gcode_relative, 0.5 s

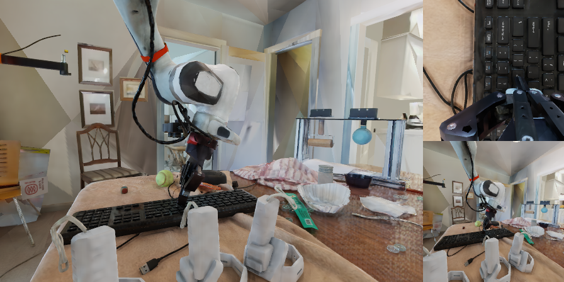R 488 63 50, -34 7 -94, 36 93 -6, 0. Camera 186 -389 246, 65 75 -9, 76 -65 2

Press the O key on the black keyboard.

G91 G1 X-8.0 Y4.2 Z20.0 A-1.2 B1.0 C-0.3 S0.0
